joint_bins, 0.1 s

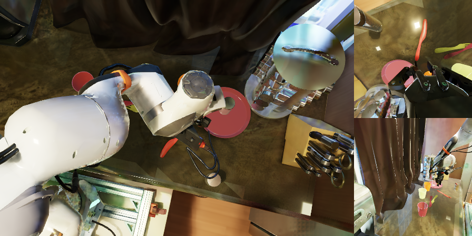R joints -16 3 -26 -144 3 146 -26, 342 -310 89, 0 1 -100, 32 95 1, 39. Camera 146 -314 1024, 20 4 -98, 22 -98 0

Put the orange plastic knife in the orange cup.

128 130 128 130 128 125 130 113
